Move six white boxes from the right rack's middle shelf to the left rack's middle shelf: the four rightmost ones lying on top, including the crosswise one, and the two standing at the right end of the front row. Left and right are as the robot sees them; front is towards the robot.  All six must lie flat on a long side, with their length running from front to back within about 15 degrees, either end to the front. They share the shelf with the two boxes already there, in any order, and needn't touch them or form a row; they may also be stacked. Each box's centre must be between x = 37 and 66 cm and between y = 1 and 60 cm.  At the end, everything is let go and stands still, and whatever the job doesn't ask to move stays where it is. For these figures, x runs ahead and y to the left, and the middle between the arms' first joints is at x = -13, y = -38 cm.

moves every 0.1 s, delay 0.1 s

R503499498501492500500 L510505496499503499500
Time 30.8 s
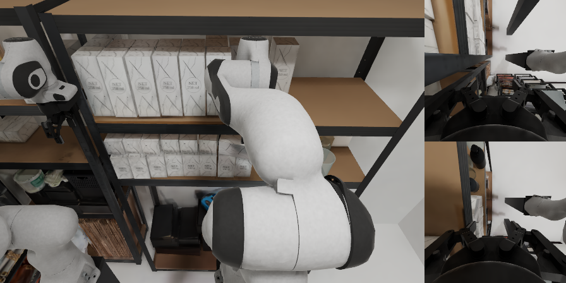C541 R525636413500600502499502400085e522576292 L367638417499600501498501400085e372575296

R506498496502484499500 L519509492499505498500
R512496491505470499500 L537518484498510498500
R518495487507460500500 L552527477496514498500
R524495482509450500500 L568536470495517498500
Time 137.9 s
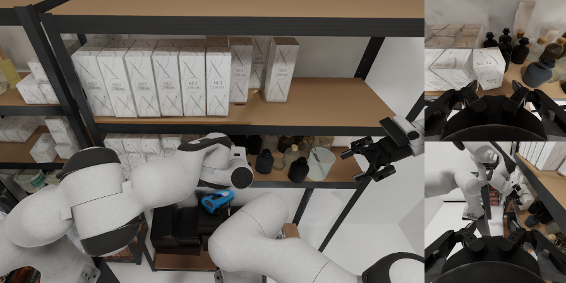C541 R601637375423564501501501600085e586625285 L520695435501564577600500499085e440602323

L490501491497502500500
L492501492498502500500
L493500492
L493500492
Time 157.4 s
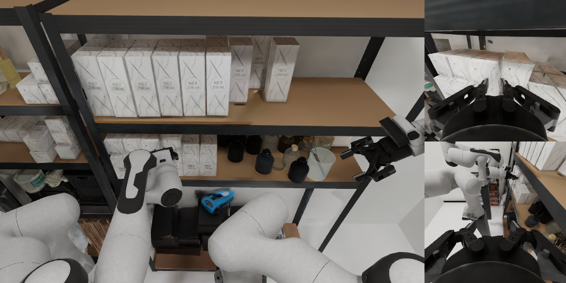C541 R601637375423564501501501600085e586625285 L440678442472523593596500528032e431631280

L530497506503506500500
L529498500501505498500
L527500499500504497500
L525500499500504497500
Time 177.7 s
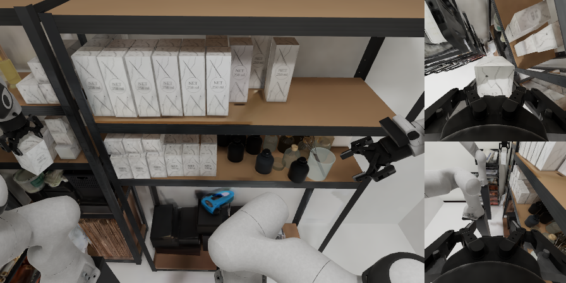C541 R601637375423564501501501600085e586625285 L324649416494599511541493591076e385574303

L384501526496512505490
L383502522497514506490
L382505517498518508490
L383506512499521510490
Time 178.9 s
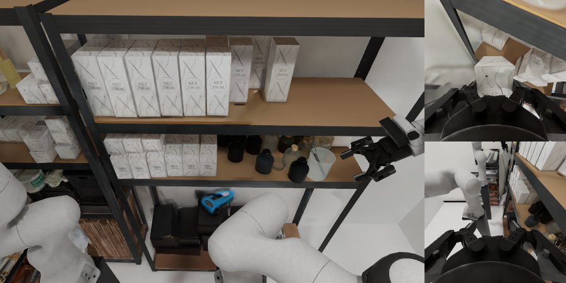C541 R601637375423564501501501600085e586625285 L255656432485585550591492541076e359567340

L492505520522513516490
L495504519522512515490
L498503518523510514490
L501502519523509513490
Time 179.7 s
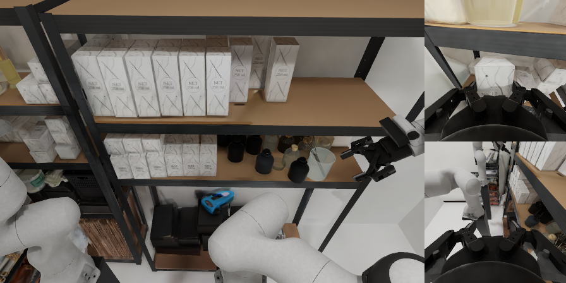C541 R601637375423564501501501600085e586625285 L261658445486548587598498517076e356568345

L488499497501501503490
L487499496
L487499497
L487499497
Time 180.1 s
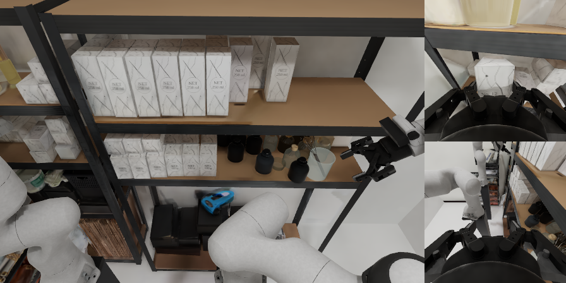C541 R601637375423564501501501600085e586625285 L261658446487546588599498516076e356568345

L488499498
L490500500
L492500502
L495500502
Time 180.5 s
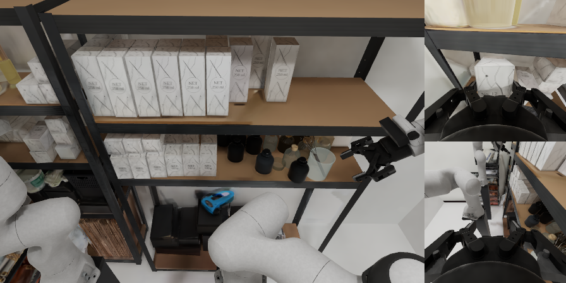C541 R601637375423564501501501600085e586625285 L259658444486546588599500516076e356569345

L497500502
hold
hold
hold
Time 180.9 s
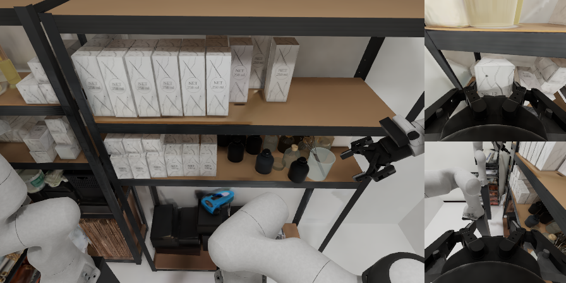C541 R601637375423564501501501600085e586625285 L258658445486546588599501516076e355569347

L501499499
L502499499
L502499500
L503499500
L503499500
L502499500
L502499499
L501499499
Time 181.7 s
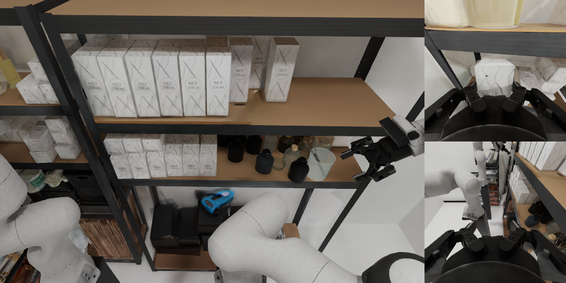C541 R601637375423564501501501600085e586625285 L258658445486546588599500516076e355569347

L501499499
L512501505503500500490
L523503511506500500490
L535506517508501501490
L545508519508503502490
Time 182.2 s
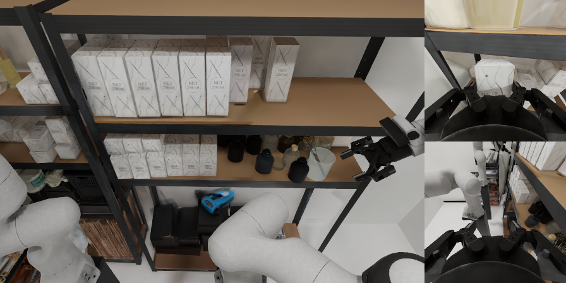C541 R601637375423564501501501600085e586625285 L260658448485543589599499517076e355569347

L550507518508503502490
L552504517508502503490
L553501515508502503490
L553500513507501502490
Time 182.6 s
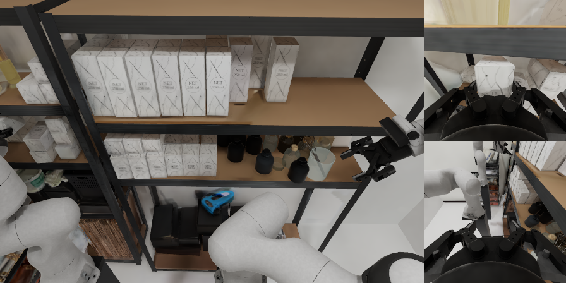C541 R601637375423564501501501600085e586625285 L273661455485534593599499516076e357569347

L552499512506501502490
L551499511506500502490
L548502513504500502490
L545504515503500502490
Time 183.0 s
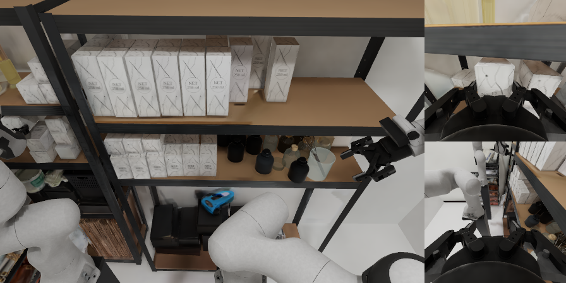C541 R601637375423564501501501600085e586625285 L286661461483527595598499518076e360568345

L531511516500501501490
L517516516
L506520512497502501490
L500524510495502501490
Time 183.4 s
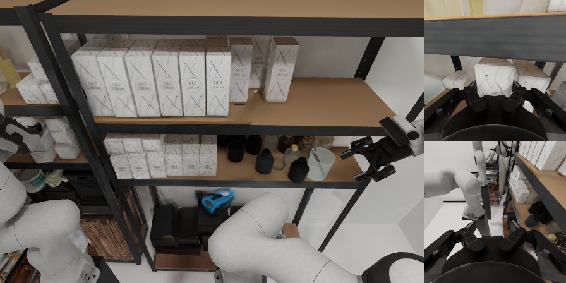C541 R601637375423564501501501600085e586625285 L294663465484525595599498517076e361568346

L498525510495503501490
L498523511496503501490
L499518510497503501490
L499516508497503501490
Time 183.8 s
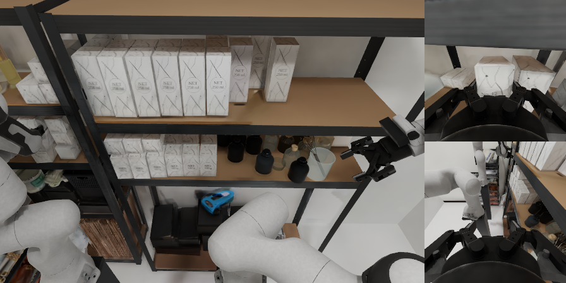C541 R601637375423564501501501600085e586625285 L294667466485527595599498516076e360568349

L500515505496503501490
L501514504496502501490
L501514504496502501490
L501514504496502501490
L501513503496502501490
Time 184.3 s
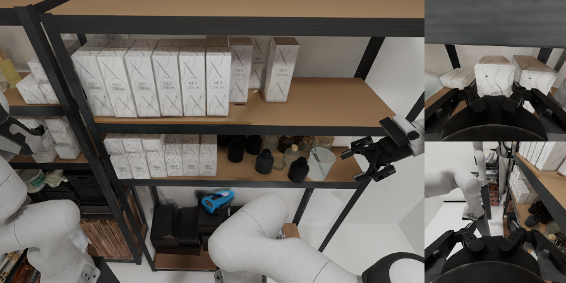C541 R601637375423564501501501600085e586625285 L293667467485527595599498516076e360569351

L502512503497502501490
L502510502497502501490
L503507500
L503503500
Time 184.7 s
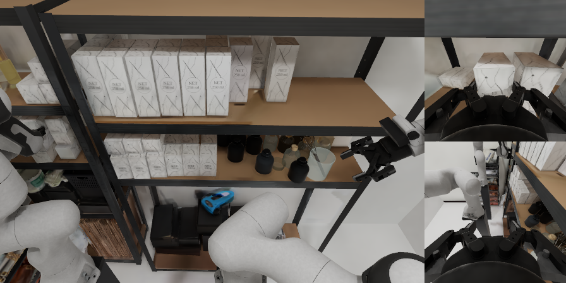C541 R601637375423564501501501600085e586625285 L293670468486529595599500515076e359569353

L503501499
L504499499
L503499499
L503499499
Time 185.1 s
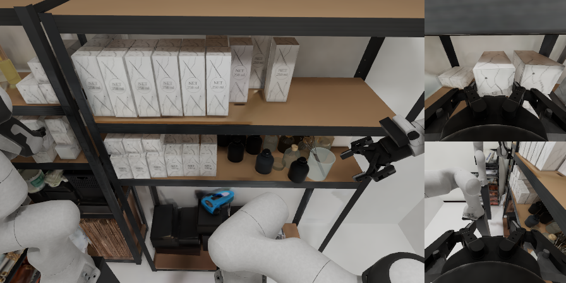C541 R601637375423564501501501600085e586625285 L293671468486530594599501514076e359570353

L503499499500500499514
L504499499500500499509
L504499498500500499509
L503498498500500499505
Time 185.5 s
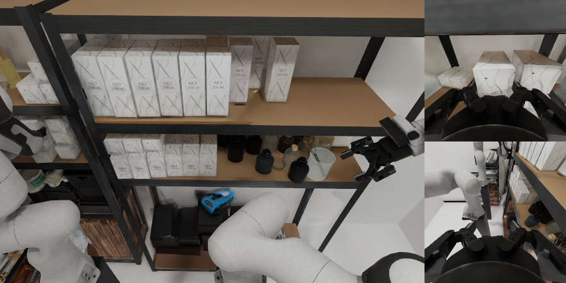C541 R601637375423564501501501600085e586625285 L294671468487530594599501514083e359570354

L500496493
L500494489
L503491479
L506487470
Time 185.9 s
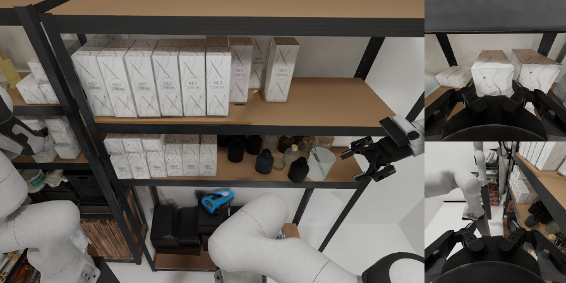C541 R601637375423564501501501600085e586625285 L295671468487531594599500513085e359569353

L508479458
L509472449503499500500
L508467448504498500500
L507466450504498500500
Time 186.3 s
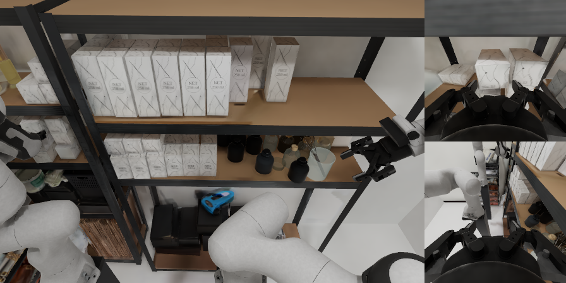C541 R601637375423564501501501600085e586625285 L297668458488533594599501513085e361568343

L506471460504498500500
L505477469504499500500
L502484479503499500500
L500491486
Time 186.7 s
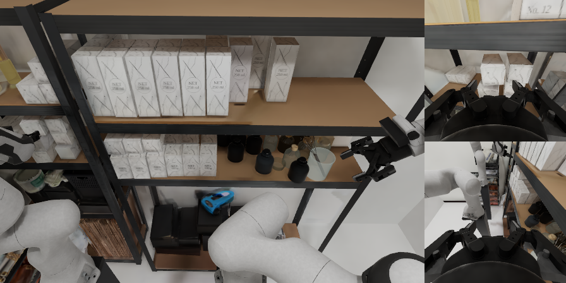C541 R601637375423564501501501600085e586625285 L299662450488532594599500513085e364566331

L498494490
L497496491
L497496492
L496496492
L497495492
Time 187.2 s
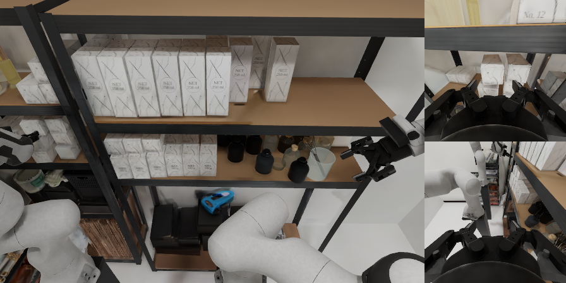C541 R601637375423564501501501600085e586625285 L299662449487532594599500513085e365567329

L499495494
L501495497
L502497499
L502498501
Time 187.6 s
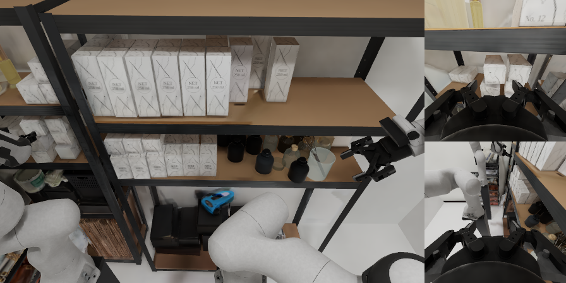C541 R601637375423564501501501600085e586625285 L298660447486531594599500515085e366567327

L501500502
L500501502
L500502502
L499502502
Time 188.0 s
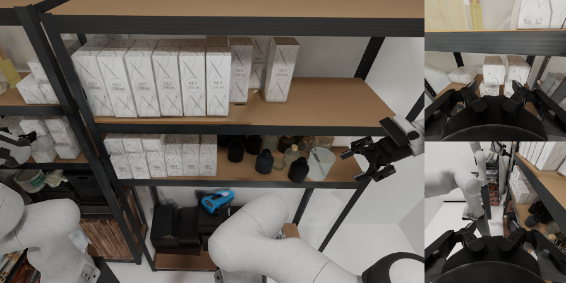C541 R601637375423564501501501600085e586625285 L299660447487530595599500514085e366567326

L499502501
L499502501
L499502501
L499502501
L499502501
L499502501
L499502501
L499502501
L498502501
L498502501
L498501501
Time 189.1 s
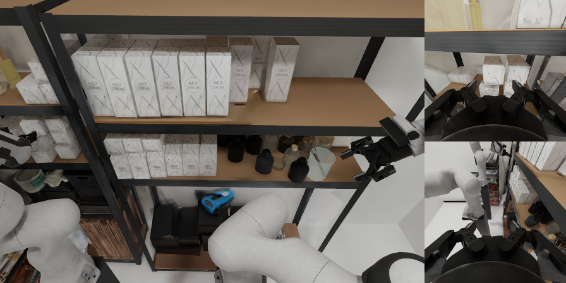C541 R601637375423564501501501600085e586625285 L299660447487530594599500514085e366567327

hold
L499499501
L499499501
L499499501
L499499501
L499499501
L498499501
L498499501
hold
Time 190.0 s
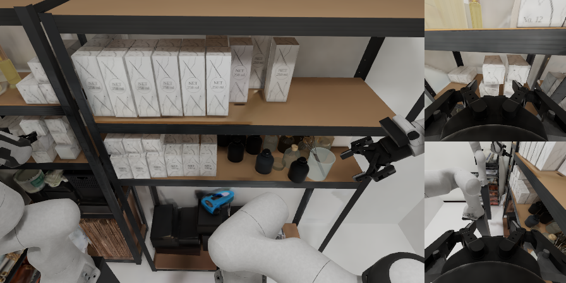C541 R601637375423564501501501600085e586625285 L299660447487530594599500514085e366567327

hold
hold
hold
hold
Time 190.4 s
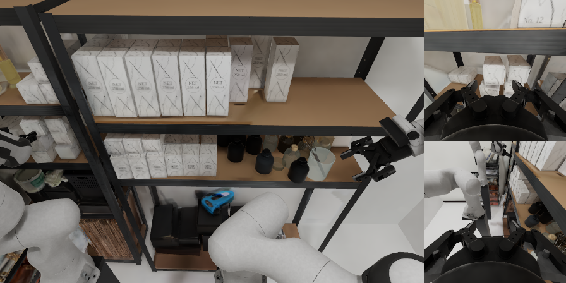C541 R601637375423564501501501600085e586625285 L298660448487530594599500514085e366567327

hold
hold
hold
hold
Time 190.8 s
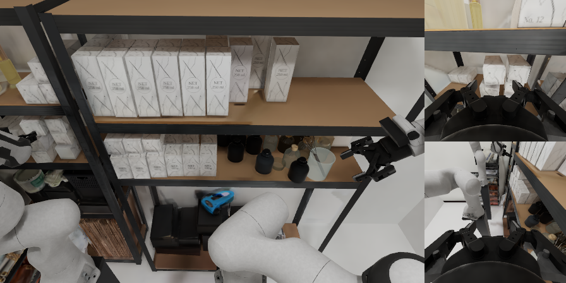C541 R601637375423564501501501600085e586625285 L298660448487530594599500514085e366567327

done
